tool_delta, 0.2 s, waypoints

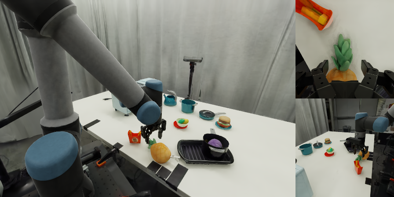R 29 442 560, 0 100 0, 86 0 52, 66. Camera 509, 0 36 93, 100 1 0

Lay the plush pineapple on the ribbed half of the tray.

R501499530501500500499
